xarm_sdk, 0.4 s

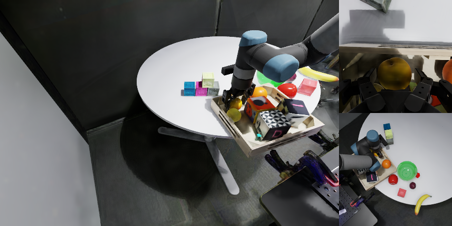R 514 91 31, -1 0 -100, -9 -100 0, 73. Camera 126 542 548, 66 -23 -71, -41 -91 -8
arm.set_servo_cartesian([513.6, 91.0, 31.2, -179.9, 0.4, -5.1])
arm.set_gripper_position(727)

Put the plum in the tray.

arm.set_servo_cartesian([515.3, 90.6, 36.1, -179.9, 0.2, -5.1])
arm.set_gripper_position(728)
